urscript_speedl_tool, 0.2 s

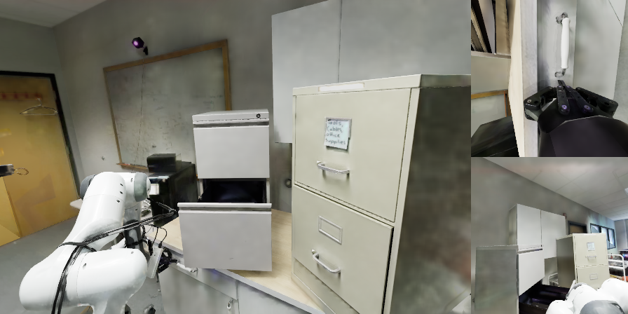R -379 827 1082, 65 53 54, -32 84 -44, 0. Camera 738, -1 24 97, 100 5 0

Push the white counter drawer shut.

speedl(in_tool([-0.008, -0.024, 0.034, 0.00, 0.00, 0.00]), a=5)
rq_move(254)
